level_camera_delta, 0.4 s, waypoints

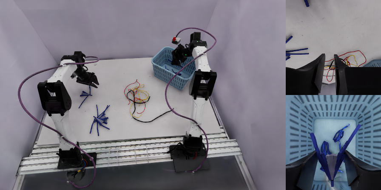R 208 697 766, -61 63 47, 60 -1 80, 51. L -321 755 602, 11 98 16, 30 -18 93, 20. Camera 864, -1 82 57, 100 1 0

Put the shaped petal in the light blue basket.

R493553500488501489495 L455539491480487511501
